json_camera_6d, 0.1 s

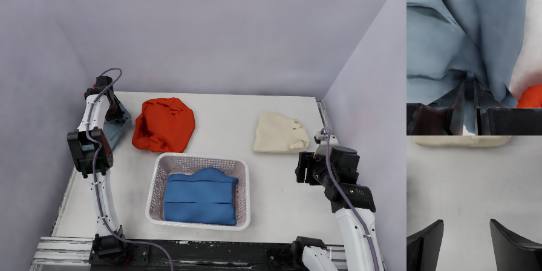R 347 117 800, -1 -25 97, 100 0 1, 56. L -386 -64 1070, -20 19 96, 85 -45 27, 10. Camera 926, 1 -54 -84
{"right": {"position": [0.347, 0.117, 0.800], "rotation": [-0.001, -0.969, -0.245, 1.000, -0.003, 0.009], "gripper": 0.056}, "left": {"position": [-0.386, -0.064, 1.070], "rotation": [-0.481, -0.874, 0.077, 0.854, -0.446, 0.268], "gripper": 0.010}}

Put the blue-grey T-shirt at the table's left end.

{"right": {"position": [0.347, 0.117, 0.800], "rotation": [-0.001, -0.969, -0.245, 1.000, -0.003, 0.010], "gripper": 0.057}, "left": {"position": [-0.385, -0.063, 1.069], "rotation": [-0.481, -0.873, 0.083, 0.854, -0.445, 0.270], "gripper": 0.024}}
